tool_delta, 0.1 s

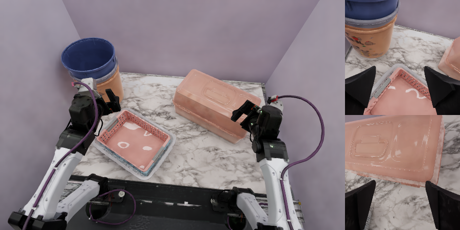R 320 664 420, 14 45 88, 87 37 -32, 90. L -262 618 472, 0 22 98, 98 -20 5, 90. Camera 939, 2 84 54, 100 -2 0

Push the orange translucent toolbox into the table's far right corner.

L492498495503495496500
